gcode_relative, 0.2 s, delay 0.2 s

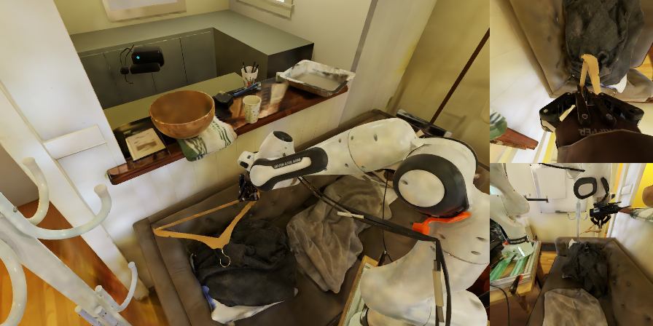R 596 -115 244, 33 22 -92, -83 53 -17, 10. Camera 222 404 1045, 41 -60 -69, -82 -57 0

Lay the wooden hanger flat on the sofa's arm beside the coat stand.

G91 G1 X-7.6 Y16.1 Z-8.3 A2.9 B2.1 C-2.9 S0.3
